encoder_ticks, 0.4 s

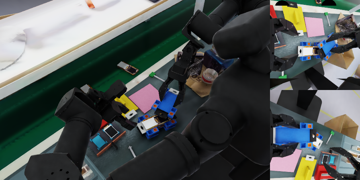R joints -92 -49 98 -141 -64 54 21, 249 3 111, -11 44 -89, 96 29 2, 54. L joints 76 100 61 -122 33 11 -60, 302 183 110, -16 -55 -82, -96 28 0, 70. Camera -56 497 862, 47 -44 -77, -69 -73 0
1006,1495,3162,440,1317,2660,2289,54,2912,3182,2738,656,2429,2178,1361,70

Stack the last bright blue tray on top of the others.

1113,1658,3026,570,853,2785,1772,40,2912,3182,2738,656,2429,2178,1361,70
